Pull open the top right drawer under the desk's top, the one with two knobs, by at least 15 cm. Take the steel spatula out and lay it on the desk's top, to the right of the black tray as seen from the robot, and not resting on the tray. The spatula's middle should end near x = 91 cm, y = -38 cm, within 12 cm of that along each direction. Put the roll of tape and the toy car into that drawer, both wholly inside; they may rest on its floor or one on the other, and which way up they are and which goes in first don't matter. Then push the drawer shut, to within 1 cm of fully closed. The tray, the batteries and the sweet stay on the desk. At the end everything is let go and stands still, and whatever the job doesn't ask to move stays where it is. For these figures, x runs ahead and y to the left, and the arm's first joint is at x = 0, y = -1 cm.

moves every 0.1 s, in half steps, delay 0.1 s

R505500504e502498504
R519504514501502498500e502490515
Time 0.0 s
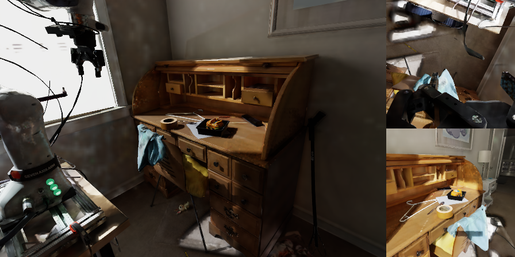C522 R392517450486599500409487538085e333459353

R542508531502502494500e507480535
R570516551504504493500e512466559
R602524565504504490500e522454588
R631534578503504487500e533444614
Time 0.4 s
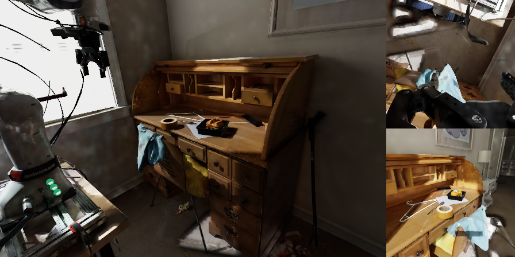C522 R397519454489599503409489540085e335457357

R660544587505504486500e550438637
R685560592503502484500e573440651
R708576594506502484500e597446662
R726594588506500484500e623456666
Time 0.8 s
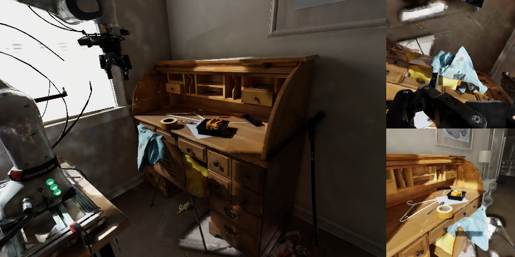C522 R415524465497600507409494542085e338451369

R741614580506500484500e649472664
R677588556504500490500e619486620
R680602549506500490500e635502610
R694616539511500488500e651518598
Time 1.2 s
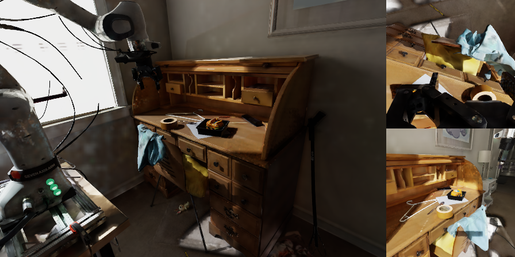C522 R447539475506599512410501543085e355446391

R720640528514500483500e675538592
R668612514511500488500e639534569
R676634499512502489500e657552557
R679648492516502488500e670570540
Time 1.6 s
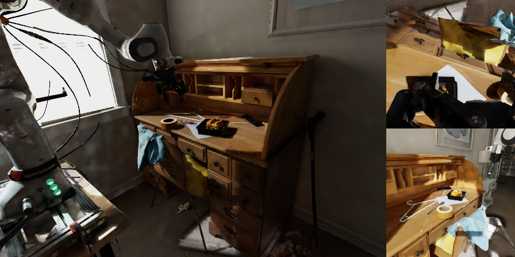C522 R476559477515597517411506545085e378450404

R694668476520506483500e687592523
R695690453521510482500e697616505
R641644466516508488500e649594497
R629644456517508486500e641606482
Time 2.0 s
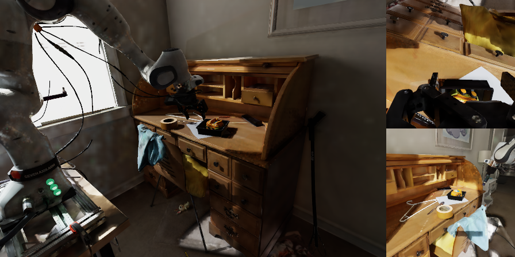C522 R502583471524594524414510549085e400460407

R621636449520510483500e627614467
R620642430521514479500e624626452
R613652410518520479500e619638440
R598650403517522480500e606642433
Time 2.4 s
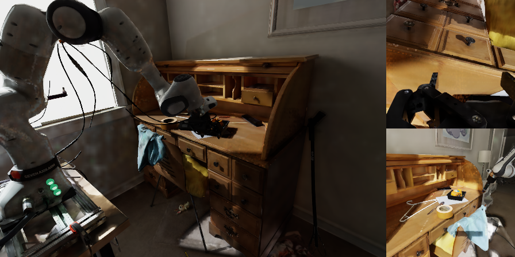C522 R518604461534589529418513556084e419475403

R580636408514522481500e588638433
R564614421513520482500e568624437
R549590434512518484500e549604447
R538566451511516488500e534582458
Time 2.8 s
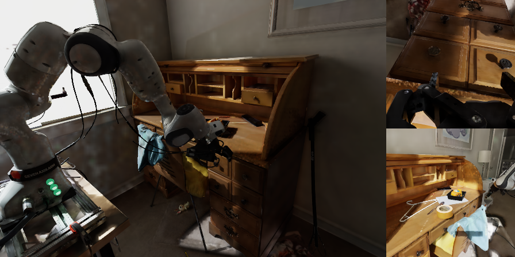C522 R527623446544585530425516564085e431492395

R528540471508510491500e519556472
R521516492505506494500e512532484
R516500500
R513494503
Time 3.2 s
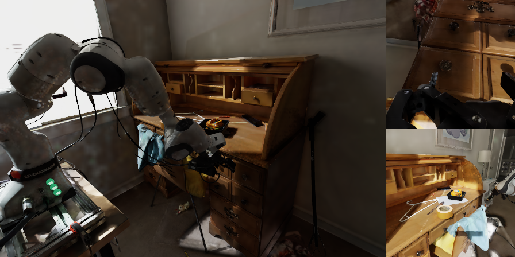C522 R531632439550581530431517570085e435502390

R509494502
R506496500
R504498498
hold
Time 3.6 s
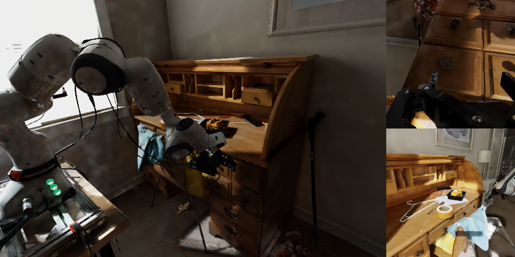C522 R532631439551581530431517571085e435502390

hold
hold
hold
hold
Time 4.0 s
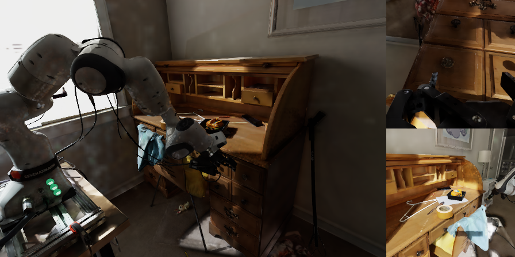C522 R532631439551581530431517571085e435502390

hold
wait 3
R521520503500500500475
R546538505499500502475
R564556508499498502478
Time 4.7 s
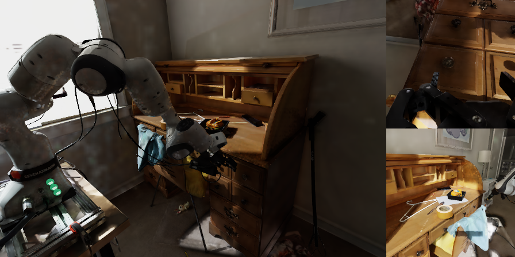C522 R532631439551580530432517571082e435503389

R577570512499498502487
R586576514
R587578515
R587578523
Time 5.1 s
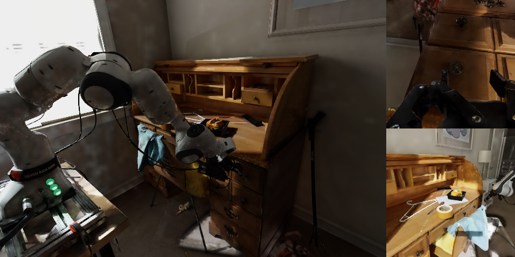C522 R542640440550581531431516571059e438514391

R583578530
R562562533
R542544531
R524526521
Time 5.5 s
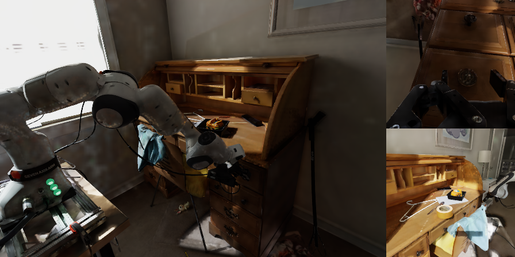C522 R551649443550581531431515571059e439528395

R515514513
R510506506
R507504501
R503504503
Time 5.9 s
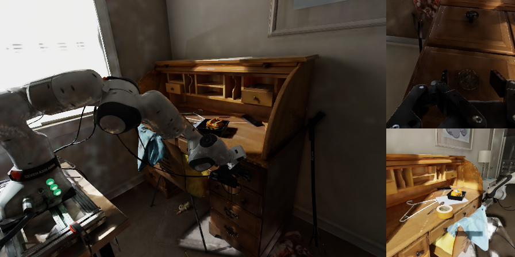C522 R553651445551580531432516571059e439533397

R500504503
R499504504496500502460
R499504504497500500460
R500502503500502500460
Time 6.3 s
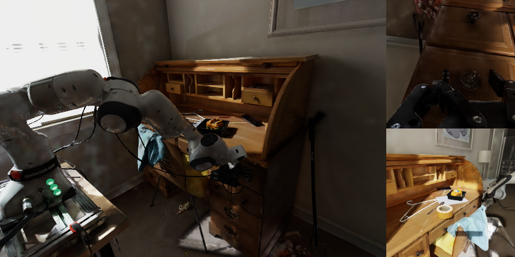C522 R554651445551581530431517570056e439533398

R500502500500502500460
R500502497500502500462
R497502500502500501468
R476502479500500503468
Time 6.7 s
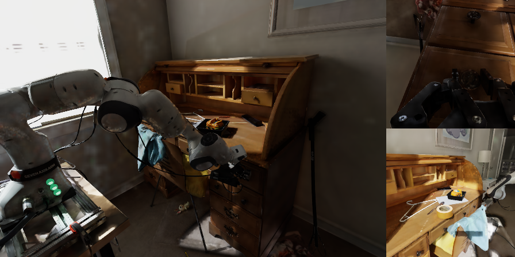C522 R554651445551581530431518570032e438533399

R455502458497502503468
R435502438496502505490
R415502418496502507490
R400502405494502510490
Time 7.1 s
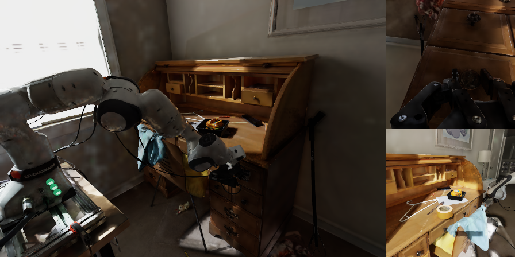C522 R552651443552581529432518571032e439531398

R391502397492502512490
R388502391491502513490
R385502389491502513490
R385502389490500515490
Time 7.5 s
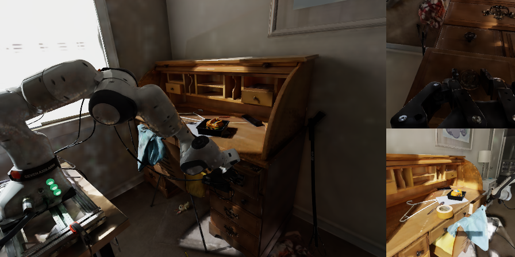C522 R543651434550582527432518571032e439524392

R383502387488500514490
R383502387488500514490
R385502389488500514490
R385502389488500514490
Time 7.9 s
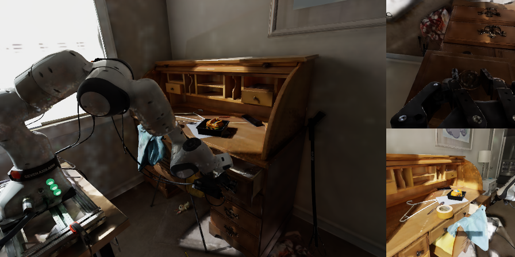C522 R532651424547585524432517571032e438516386

R385500389487500512490
R386500390487500512490
R388500391487500512490
R388500391487500512490
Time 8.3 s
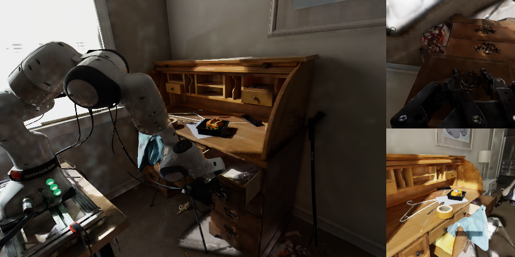C522 R522651414544588521432517572032e436510382

R389500393487498512490
R389500393488498511490
R391500394488498511490
R392500395488498511490
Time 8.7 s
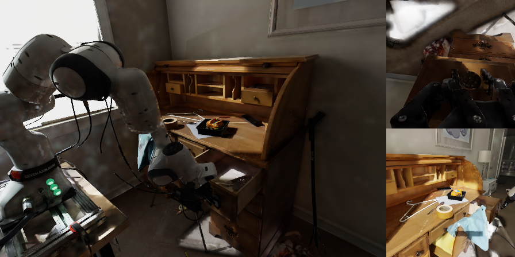C522 R511651404540590516432517572032e434504378

R395500398488498511490
R419500419491498508490
R441500440492498506490
R459498459495498503490
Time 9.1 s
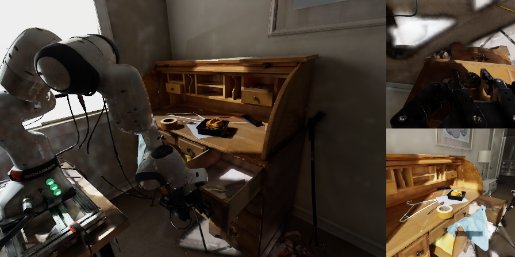C522 R501652394536592513432517572032e432499374

R473498471
R485498484496496502514
R495498493497496500510
R495498493497496500510
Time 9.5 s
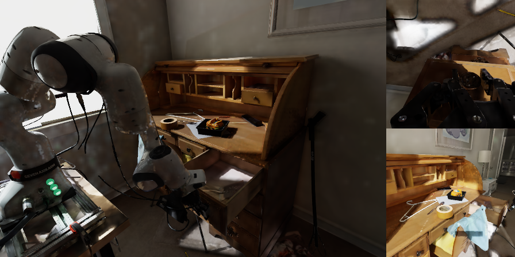C522 R498652391535593512432517572036e431498373

R496498499
R489448498
R481400494
R475368489
